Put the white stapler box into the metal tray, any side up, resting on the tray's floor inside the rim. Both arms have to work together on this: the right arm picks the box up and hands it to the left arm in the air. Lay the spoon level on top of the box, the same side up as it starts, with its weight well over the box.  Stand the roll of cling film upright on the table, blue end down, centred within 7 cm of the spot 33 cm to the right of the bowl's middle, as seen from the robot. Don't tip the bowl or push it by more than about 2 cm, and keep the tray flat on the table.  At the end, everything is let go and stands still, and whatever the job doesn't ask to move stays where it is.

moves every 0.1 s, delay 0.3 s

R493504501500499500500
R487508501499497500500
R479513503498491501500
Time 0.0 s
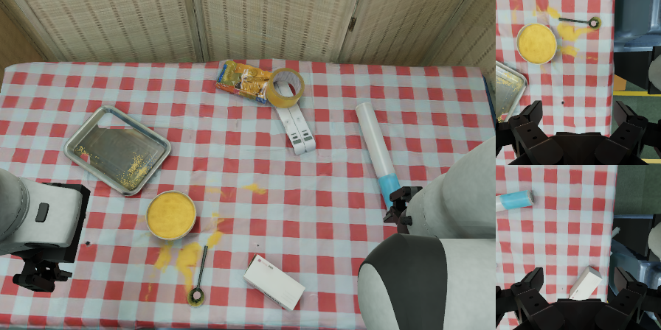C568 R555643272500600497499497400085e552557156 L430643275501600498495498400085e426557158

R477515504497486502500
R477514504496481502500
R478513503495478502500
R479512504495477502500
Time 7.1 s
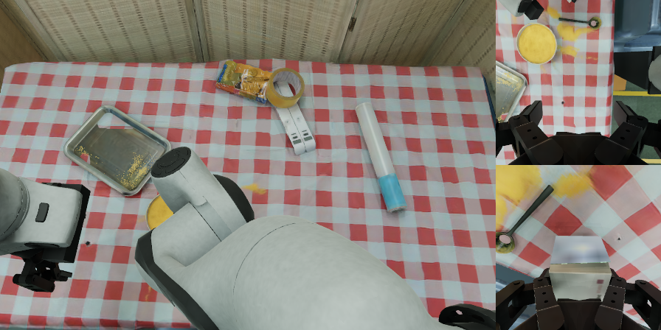C568 R493701275526590465581500559052e530562227 L430643275501600498495498400085e426557158

R504487502500530501490 L514505509500501497500
R503488502500530501490 L515505510499502496500
R502488502500530501490 L517507512499503495500
R502488503500530501490 L519507514499503494500
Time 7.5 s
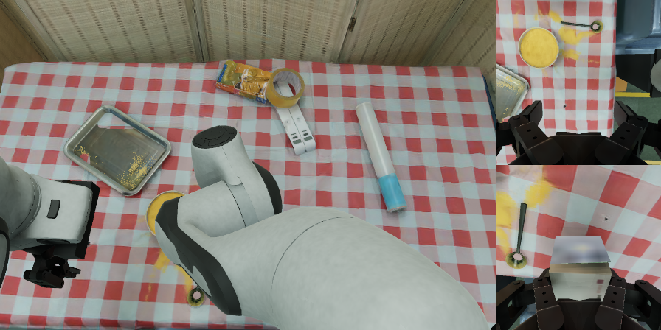C568 R495696276508590458599499517052e535559225 L433645276502600498495498400085e425556161

R502488505500530501490 L522508515499503492500
R500488505501530501490 L524509516499504491500
R498488505501530500490 L526510518499504491500
R498488505501530500490 L528511518498504491500
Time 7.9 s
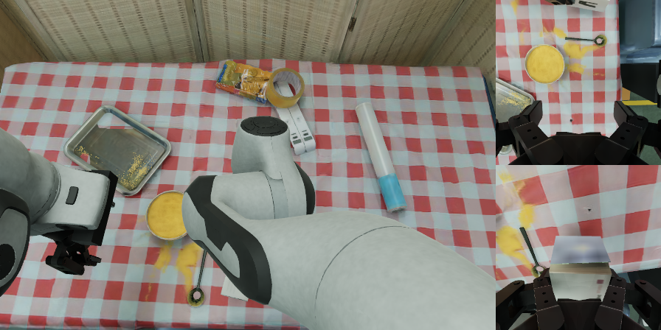C568 R496692278491590458597499477052e539557221 L439647281508600497491498400085e424554166

R497488506500530501490 L528512517498505491500
R497489507501530501490 L527512517499505490500
R495490507501530501490 L525513515499504491500
R493490508501530501490 L524514513499503492500
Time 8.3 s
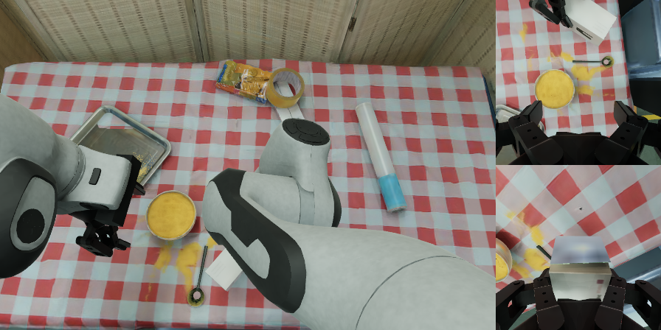C568 R496687281471590468573499431052e543553214 L451652288523597494483498401085e424551179

R492491508500530501490 L521514511499503493500
R492491508501531500490 L518514509499503493500
R491492507501530500490 L514512507499502494500
R490493506501528500490 L513512506500502496500
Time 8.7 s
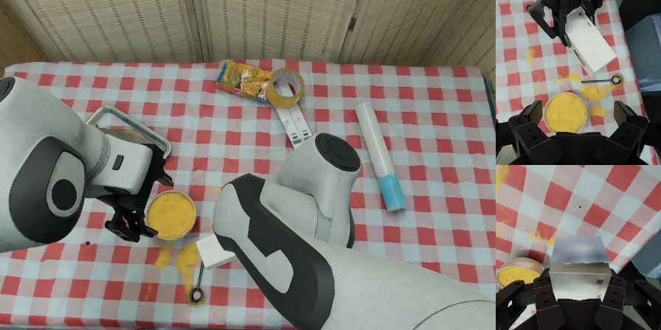C568 R495684285460590484534499406052e545551207 L462657294534594491477499403085e425549191

R490494507501523500490 L510511503
R491494508501519500490 L507510502
R491494507500513501490 L504507501
R491495507501508501490 L503506501
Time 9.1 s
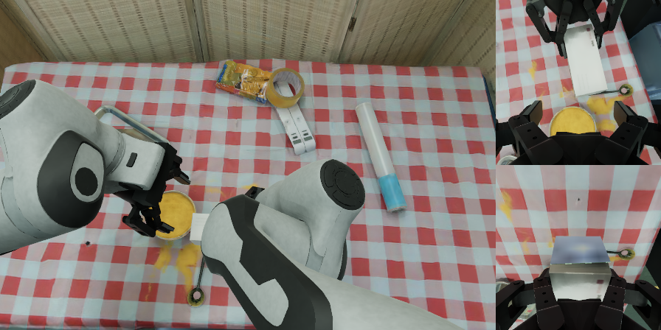C568 R492681288458591503492499400052e546550202 L467662296540591489474500403085e426549198

R494496505501504501490 L502504501
R496499502 L501502501
R499499501
hold
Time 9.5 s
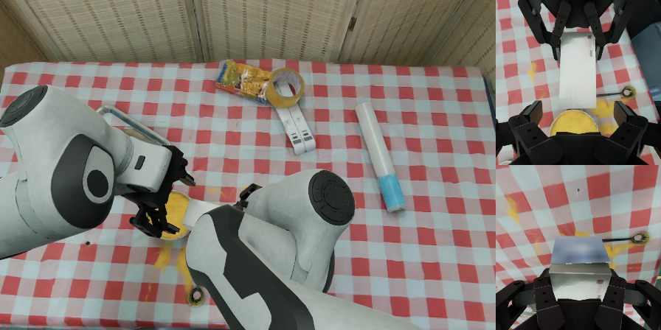C568 R488679291458590511475500403052e545550202 L469665296540591489474500404085e427550200

R500498501
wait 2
L503506500500500499500
L505511499
L508521498
L511525497
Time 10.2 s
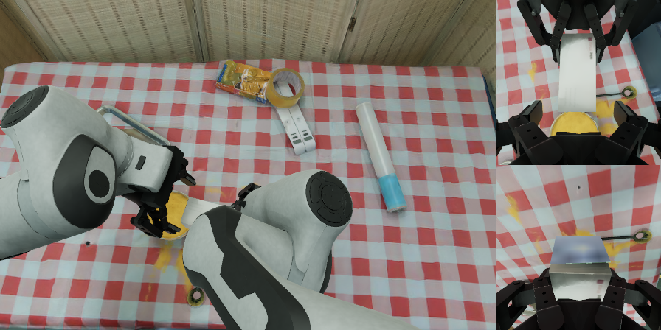C568 R488679291458590511474500403052e545550202 L469665296540591489474500403085e427550201

L511525497
L510522498
L507514499
L505510499
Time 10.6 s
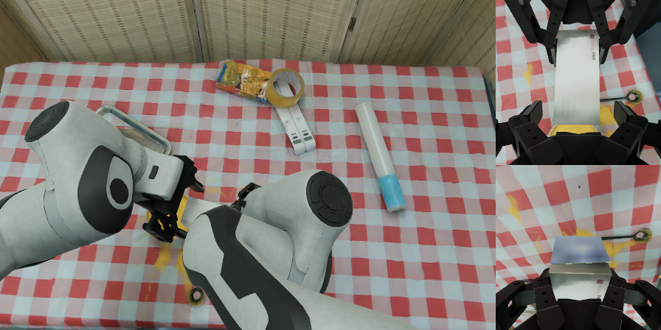C568 R488679291458590511474500403052e545550202 L473674295541591489474500404085e430550205

L502504500500500499460
L500501500500500499460
L499500500500500500460
L499500500500500500460
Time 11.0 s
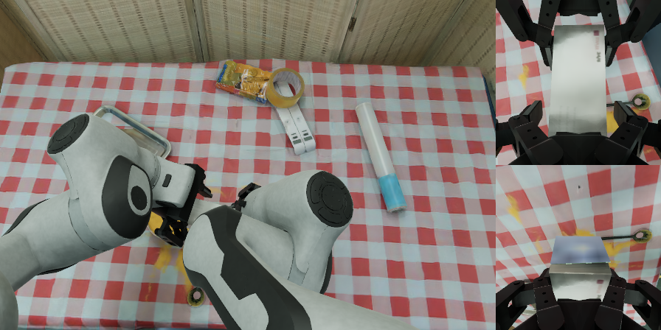C568 R488679291458590511474500403052e545550202 L476679295541590489474500404083e432551209

L499500500500500500460
L499500499500500500460
L499500499500500500460
R500500501500500499528 L499500499500500500460
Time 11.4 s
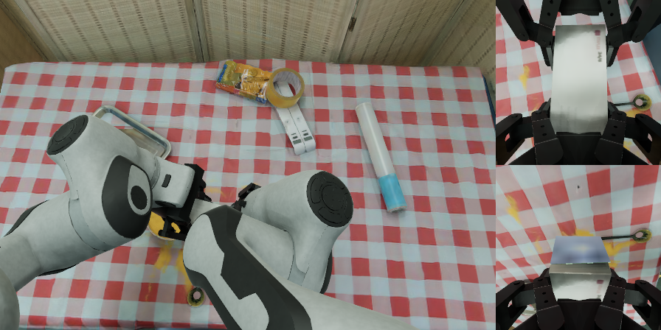C568 R488679291458590511474500404052e545550202 L476680295542590489474500403052e432551210

R500500501500500499528
R504493500500500500528 L493500505
R508486499499501500522 L488499511
R521479500499500500512 L479499522
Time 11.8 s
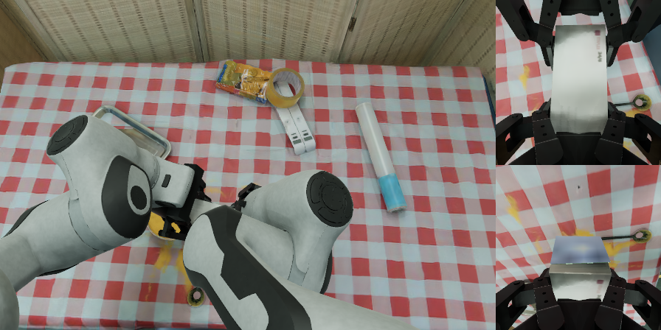C568 R488679291458590511474500403055e545550201 L475680295542590489474500403051e432551210

R530476504 L473499528
R546483514497505498500 L463499537499502500490
R554490521496510497500 L458498542499504500490
R558503528494516495500 L455499545499506500490
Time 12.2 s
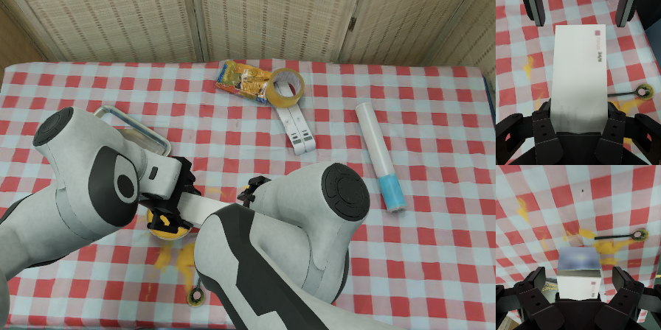C568 R493672292458590512474501403080e548550196 L468680300541590490474501403051e431552213

R555509531492520494500 L455499546499508499490
R554514534491522492500 L455499546499508499490
R554513535492522493500 L454498547499508499490
R556513533492522493500 L454498546499508500490
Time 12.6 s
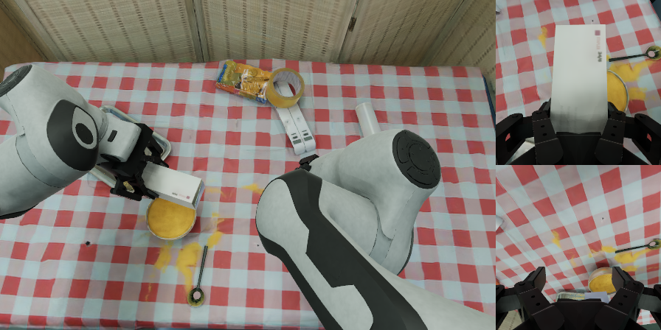C568 R516669303465592514456497410080e551550195 L449680316540590486468500405051e430556226

R555514532491522493500 L455498546499508500490
R554514534491521493500 L455504546499508500490
R554513535492521494500 L456510545499509499490
R555515534492522494500 L463529538499508499490
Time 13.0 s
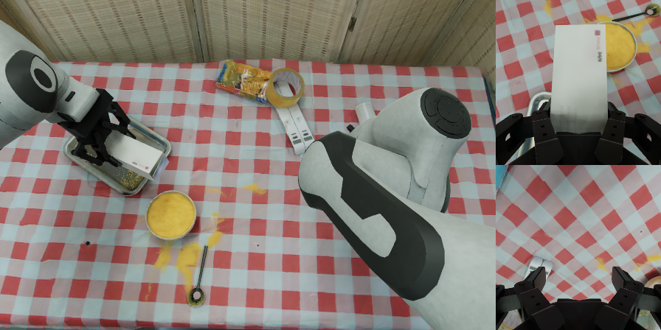C568 R540674317479597513428494431080e552552209 L428680334539590481457500410051e426566243

R555517533492522493500 L472543531499507499490
R549524530492520493500 L487549518500504500490
R544529528493519494500 L496544510
R530532520495512496500 L501528504
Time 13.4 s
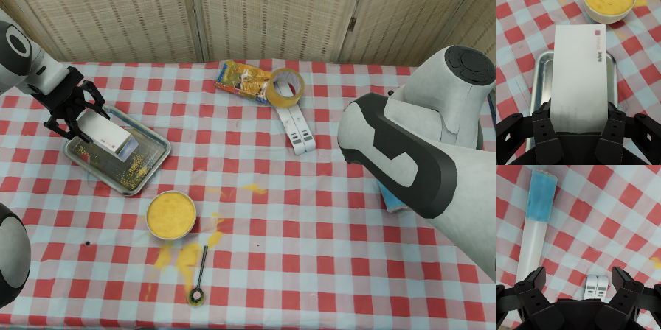C568 R563679332491599507409495459080e555558226 L409689350537590476446499416051e420583259

R519532513497506498500 L502519502
R506524505498503499500 L501511503
R503517503 L502507503
R500508501 L502503503
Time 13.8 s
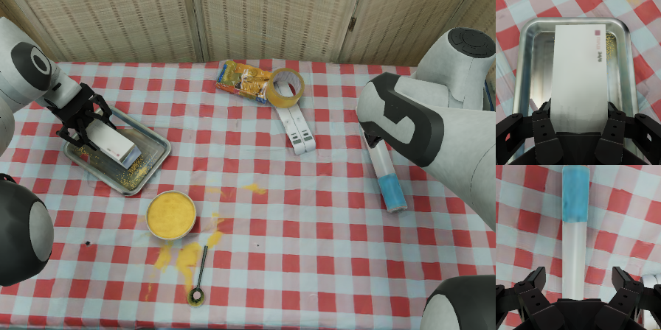C568 R579691342499600500402499481080e557568242 L407706353535590475444499417051e417595266

R499504501 L502500502
R499502500 L502500502
R499502500 L502500502
R499503500 L502500502
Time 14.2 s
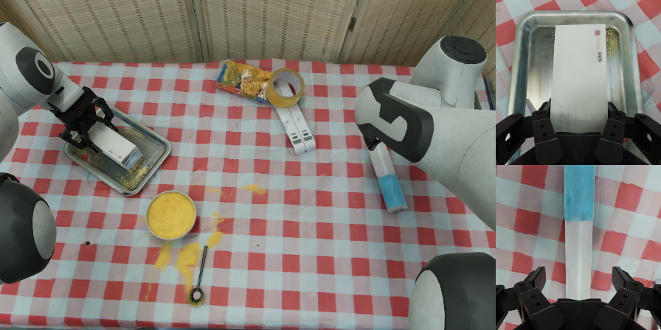C568 R581696343500600499402500482080e557571246 L407708353535590475444499417051e417596267

R499503500 L502500502
R499502500 L501500502
hold
hold
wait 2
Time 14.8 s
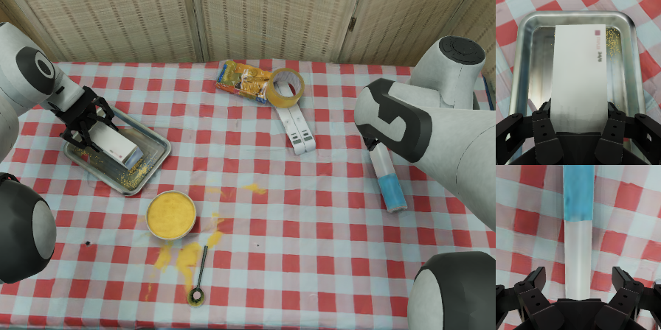C568 R581697343500600499402500482080e557571246 L407708353536590475444500417051e417597267

L501500500500500500529
L500499500500500500529
L500491500500500500529
L500483499500500500520
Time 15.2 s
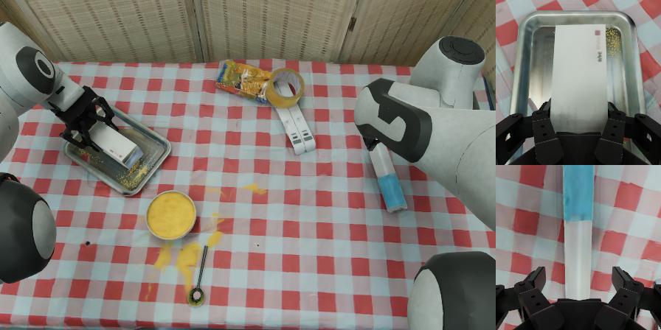C568 R581697343500600499402500482080e557571246 L407708353536590476444500417051e417597267

L501469497500500500511
L502462493
L511457481500503501500
L519457469501506501500
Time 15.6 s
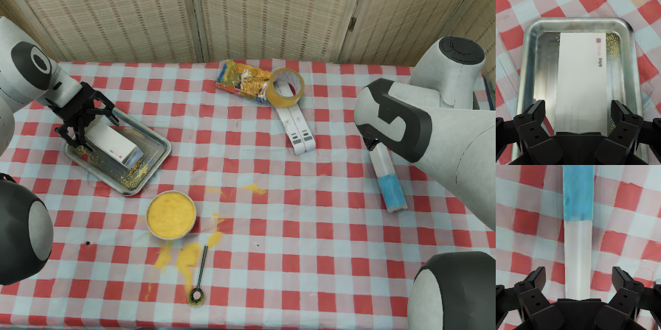C568 R581697343500600499402500482080e557571246 L407703354536590476444500417079e417594265

L530472455505512503500
L533487448508517504500
L536501442509520504491
L536503444509520504491
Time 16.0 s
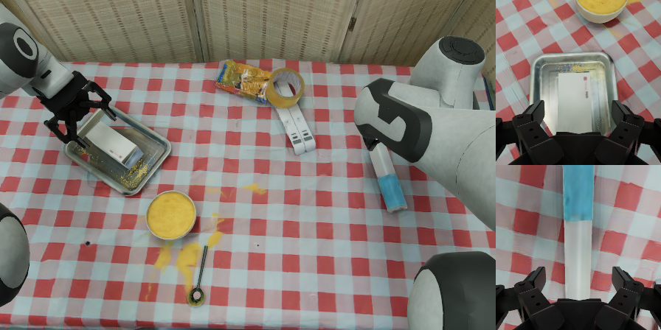C568 R581697343500600499402500482080e557571246 L412687348536590474441500419080e420582258

L533502446509520504489
L534502445509520504495
L535502446509520504491
L535502445509520503494
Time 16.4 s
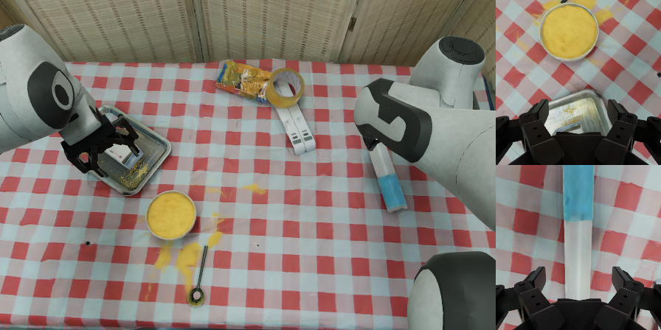C568 R581697343500600499402500482080e557571246 L430684324522595477418505443070e428562236

L535502446509520503490
L534502446509520503494
L534507447509520504491
L534511448509520504494
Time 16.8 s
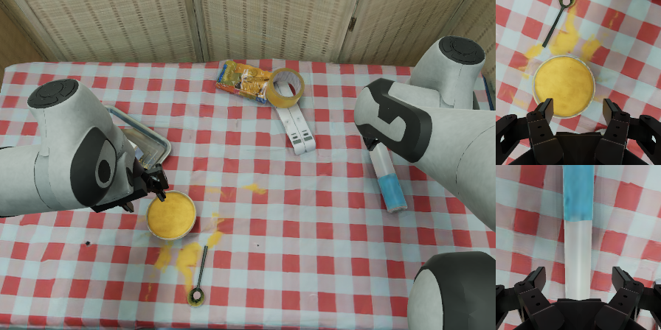C568 R581697343500600499402500482080e557571246 L446684302511598483404506471058e430553216

L530523454508518503493
L526530460507515502500
L517532472505510501500
L513530481503505501500
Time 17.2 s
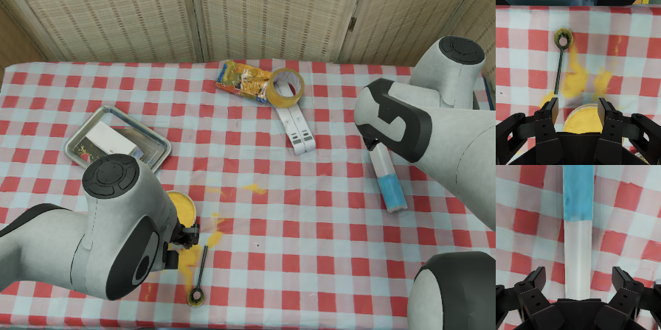C568 R581697343500600499402500482080e557571246 L462688280502600493400503502047e431550201

L507521491
L504514495
L501505498
L500502498
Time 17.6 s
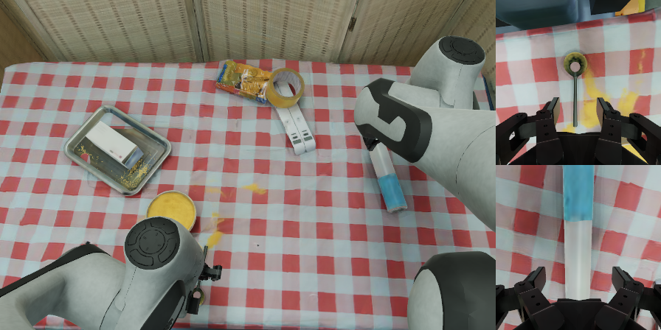C568 R581697343500600499402500482080e557571246 L469700269500600498401500515045e434550203

hold
hold
L500506499
L499512499
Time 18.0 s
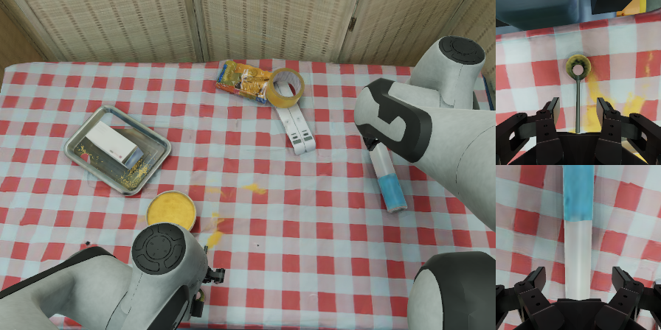C568 R581697343500600499402500482080e557571246 L470702268500600499401500515045e436551207

L499521499
L499524500
L500520501501500500500
L500514501
L499508500
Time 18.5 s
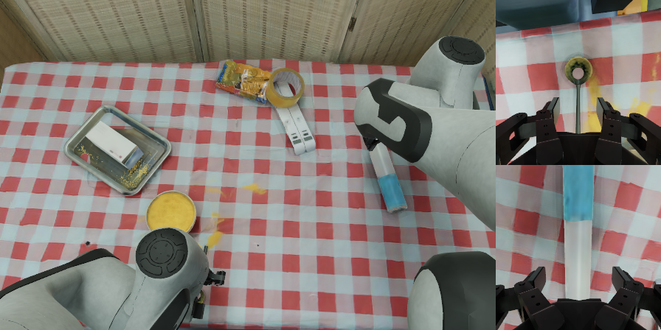C568 R581697343500600499402500482080e557571246 L470708268500600499401500515045e438552213

L499506500
L500503501501500500460
L500501501501500500460
L500500499500500500460
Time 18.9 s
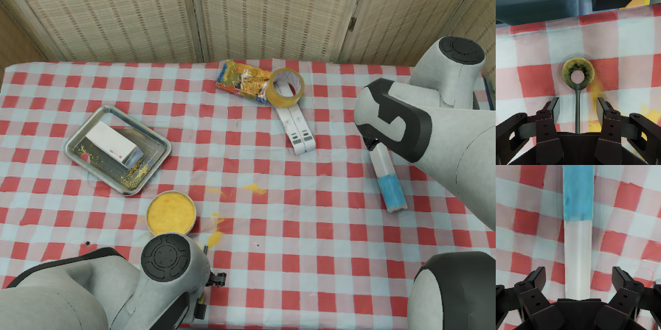C568 R581697343500600499402500482080e557571246 L470713268500600499401500515045e441555220

L496501500500500500469
L500500500
L500500500500500500510
L501499500500500500516
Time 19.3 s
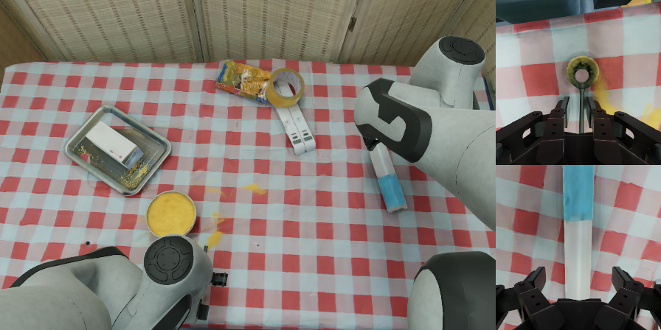C568 R581697343500600499402500482080e557571246 L471713268500600501401500515016e441555220

L499500499500500500515
L499500499500500500506
hold
hold
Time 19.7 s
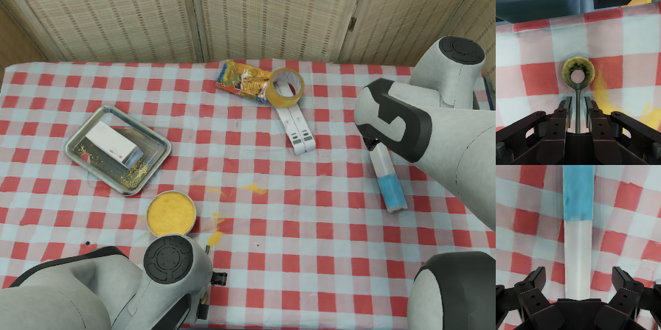C568 R581697343500600499402500482080e557571246 L471713268500600501401500515019e441555220

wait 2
L500499500500500500478
L500499500500500500478
L500499500500500500482
L500500500500500500492
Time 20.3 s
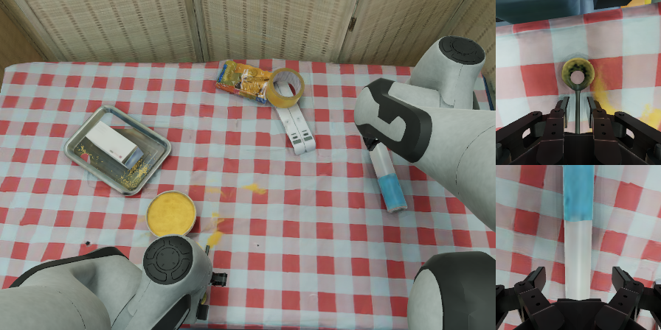C568 R581697343500600499402500482080e557571246 L471713268500600500401500515020e441555220

L500500500500500500494
L500500500500500500494
L500491500500500500494
L500482500
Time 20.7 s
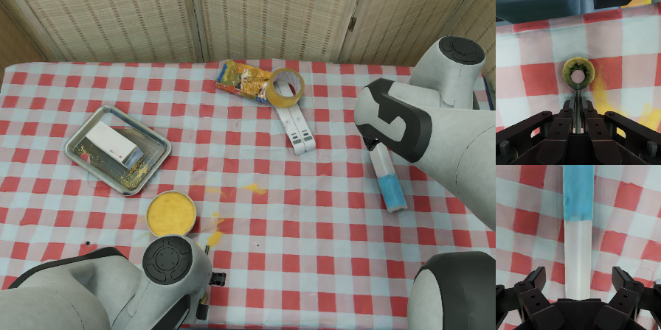C568 R581697343500600499402500482080e557571246 L471713268500600501401500515006e441555220

L499465501
L497456502500498500494
L489448514499491500494
L481446525499484500494
L470460543499480501494
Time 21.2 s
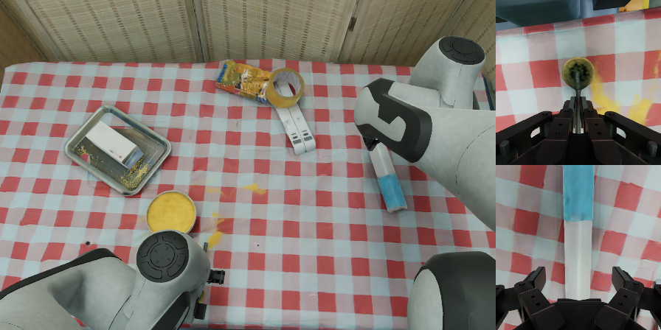C568 R581697343500600499402500482080e557571246 L471703269500600501401500514006e437552209

L466476551500478501494
L462494557500477501494
L463499559499478501494
L463499559499478501494
